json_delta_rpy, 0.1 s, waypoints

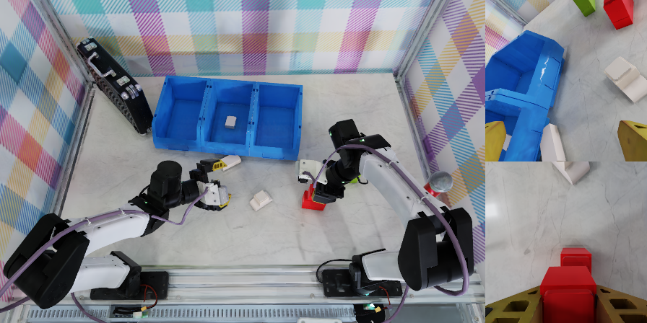R 221 -196 112, 4 36 -93, 99 -14 -2, 31. L 249 51 125, 44 -82 -37, -76 -12 -64, 80. Camera -165 -12 950, 50 1 -87, -1 -100 -2

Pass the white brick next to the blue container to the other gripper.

{"right": {"position": {"x": 2.8, "y": -4.5, "z": -4.5}, "rotation": {"roll": -0.7, "pitch": -0.5, "yaw": 0.2}, "grip": 0.00}, "left": {"position": {"x": 26.5, "y": 5.3, "z": -21.6}, "rotation": {"roll": -6.1, "pitch": 12.2, "yaw": 11.3}, "grip": 0.88}}
